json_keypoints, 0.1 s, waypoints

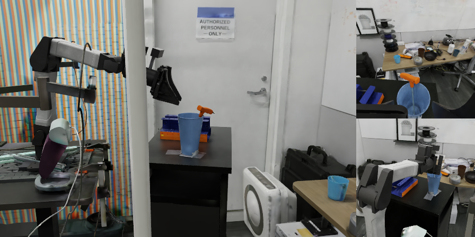R 491 -153 187, 93 -20 -31, -22 -98 -1, 74. Camera 378 -1158 359, 11 97 -23, 99 -12 0
{"arm": {"points": [379.5, -129.0, 224.5, 501.0, -107.6, 187.4, 480.6, -199.3, 186.4]}}

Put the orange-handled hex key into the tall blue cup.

{"arm": {"points": [377.7, -129.8, 232.4, 499.9, -108.0, 198.1, 480.3, -199.4, 197.5]}}
